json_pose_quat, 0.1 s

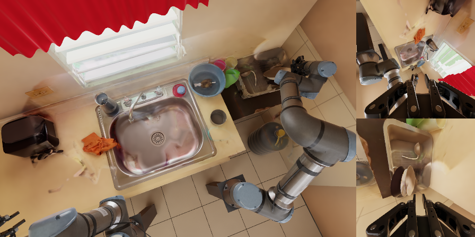R 564 -940 305, 50 -24 -83, 85 -4 52, 22. L 245 571 586, 38 -79 -49, 86 9 51, 35. Camera 173 -26 1395, 28 -10 -95, -34 -94 0
{"right": {"position": [0.564, -0.940, 0.305], "rotation": [0.268, 0.713, 0.638, 0.110], "gripper": 0.022}, "left": {"position": [0.245, 0.571, 0.586], "rotation": [0.488, 0.661, 0.556, -0.125], "gripper": 0.035}}

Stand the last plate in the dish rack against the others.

{"done": true}
